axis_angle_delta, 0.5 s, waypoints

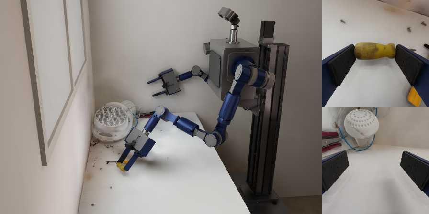R 394 -404 186, 94 -1 -35, 35 3 94, 86. L 582 315 43, 60 29 -75, 44 -90 0, 62. Camera 557 1775 858, -10 -93 -34, -99 10 0

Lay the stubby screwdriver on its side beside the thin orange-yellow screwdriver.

right position: 0.0 0.0 0.0
left position: 0.0 0.0 -1.2; rotation: -0.03 -0.27 -0.96 0.1; gripper: 2.1
